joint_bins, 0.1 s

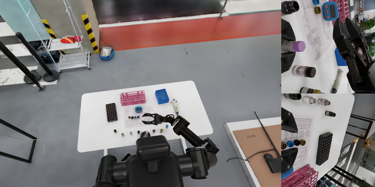R joints -17 -37 38 -99 -6 -1 38, 447 8 104, 30 87 -38, 92 -17 35, 33. L joints 18 23 -41 -106 6 1 21, 349 -15 13, 87 -39 -31, -41 -91 0, 21. Camera -100 46 1366, 54 -3 -84, -10 -99 -3

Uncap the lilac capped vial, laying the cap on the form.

134 119 126 120 133 120 125 89 128 128 128 127 128 128 128 21
